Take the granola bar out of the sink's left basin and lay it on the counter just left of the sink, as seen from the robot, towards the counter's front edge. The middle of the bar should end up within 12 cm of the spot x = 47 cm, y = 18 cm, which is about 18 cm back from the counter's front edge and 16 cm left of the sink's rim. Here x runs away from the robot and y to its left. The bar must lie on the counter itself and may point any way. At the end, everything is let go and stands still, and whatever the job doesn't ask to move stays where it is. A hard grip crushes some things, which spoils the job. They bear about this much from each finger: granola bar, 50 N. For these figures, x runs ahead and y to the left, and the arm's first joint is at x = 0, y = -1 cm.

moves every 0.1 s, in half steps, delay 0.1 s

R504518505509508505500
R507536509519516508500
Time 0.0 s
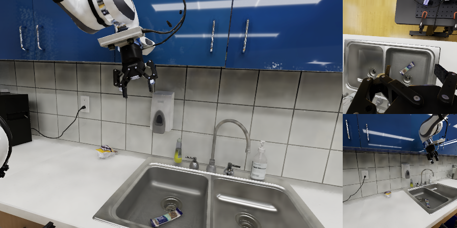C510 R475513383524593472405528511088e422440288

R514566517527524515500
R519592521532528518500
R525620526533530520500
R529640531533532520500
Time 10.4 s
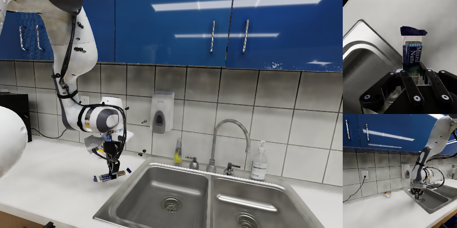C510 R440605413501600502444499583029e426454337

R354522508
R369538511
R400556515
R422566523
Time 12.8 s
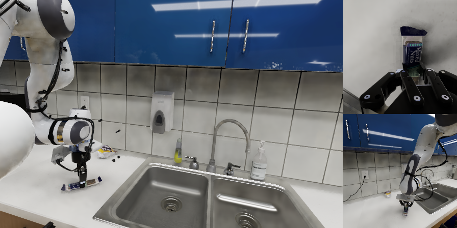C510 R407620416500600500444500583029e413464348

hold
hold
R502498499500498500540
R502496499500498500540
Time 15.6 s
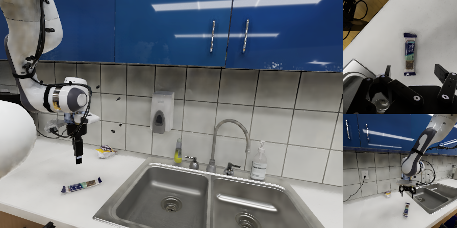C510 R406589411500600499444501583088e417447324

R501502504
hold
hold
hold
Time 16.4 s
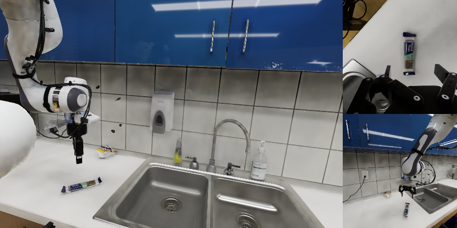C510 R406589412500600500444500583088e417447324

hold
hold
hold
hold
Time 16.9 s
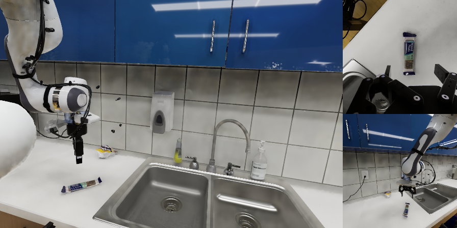C510 R406589412500600500444500583088e417447324

done
